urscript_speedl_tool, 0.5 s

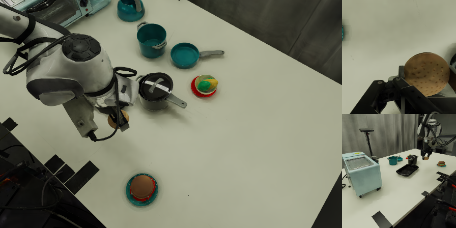R -173 734 352, 1 100 2, -58 -1 81, 62. Camera 845, -1 89 45, 100 1 0

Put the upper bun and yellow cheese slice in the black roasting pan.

speedl(in_tool([-0.048, 0.246, 0.025, 0.00, 0.00, 0.07]), a=5)
rq_move(193)
